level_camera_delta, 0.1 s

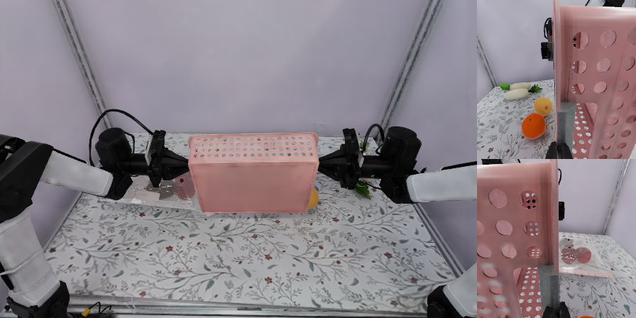R 186 427 483, -100 1 10, 9 -11 99, 3. L -127 438 495, 100 -2 -7, -7 12 -99, 3. Camera 668, -1 64 76, 100 1 0

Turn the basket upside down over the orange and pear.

R496491495432499506497 L503504501432501505497
